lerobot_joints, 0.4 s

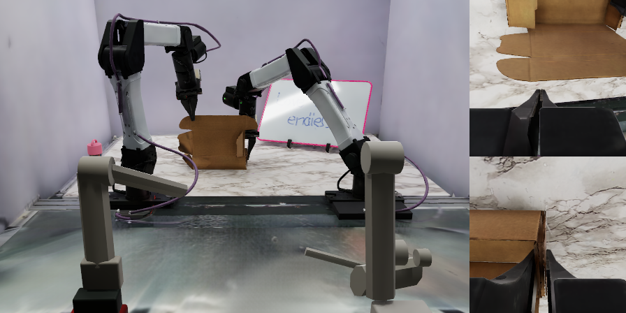R joints 41 132 109 -57 7 42, 341 2 38, 19 3 -98, -2 -100 -3, 8. L joints -27 80 78 -67 -1 -27, 248 173 196, 33 -13 -94, 0 -99 13, 0. Camera -1078 50 461, 96 -1 -29, -1 -100 0
{"right_j1.pos": 41.3, "right_j2.pos": 131.7, "right_j3.pos": 108.6, "right_j4.pos": -57.1, "right_j5.pos": 6.9, "right_j6.pos": 42.1, "right_grip.pos": 9, "left_j1.pos": -27.1, "left_j2.pos": 80.3, "left_j3.pos": 77.7, "left_j4.pos": -66.5, "left_j5.pos": -1.2, "left_j6.pos": -27.3, "left_grip.pos": 0}

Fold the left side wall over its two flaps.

{"right_j1.pos": 41.7, "right_j2.pos": 132.2, "right_j3.pos": 108.6, "right_j4.pos": -57.4, "right_j5.pos": 7.7, "right_j6.pos": 40.3, "right_grip.pos": 0, "left_j1.pos": -27.9, "left_j2.pos": 79.8, "left_j3.pos": 76.2, "left_j4.pos": -64.6, "left_j5.pos": -1.4, "left_j6.pos": -26.7, "left_grip.pos": 0}
